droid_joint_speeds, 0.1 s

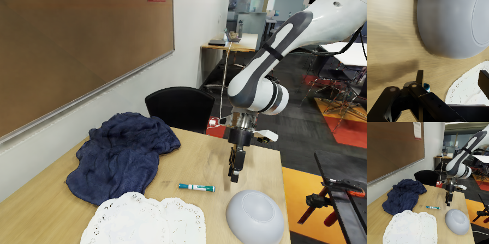R joints -45 42 21 -122 30 139 -60, 477 -80 76, -1 62 -79, -10 78 62, 73. Camera 513 346 566, 26 -79 -56, -95 -32 1

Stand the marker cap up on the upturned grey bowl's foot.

[0.74, 0.02, -0.33, 0.16, -0.42, 0.44, 0.63, 0.49]
